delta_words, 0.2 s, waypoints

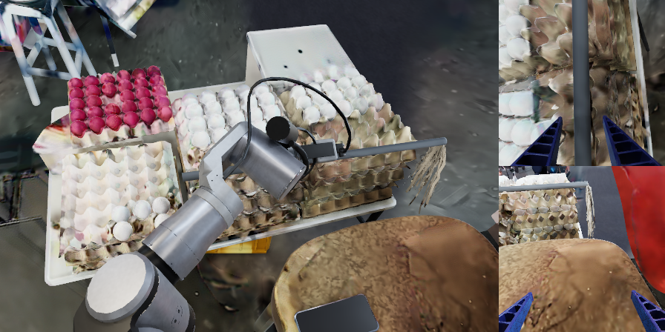R 564 681 141, -14 29 95, 99 3 14, 103. L 128 659 502, 34 75 56, 19 53 -83, 45. Camera 953, 5 80 59, 100 -6 0

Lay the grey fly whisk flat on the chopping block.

L right 1 down 3 away 3 tipaway 0 close 1
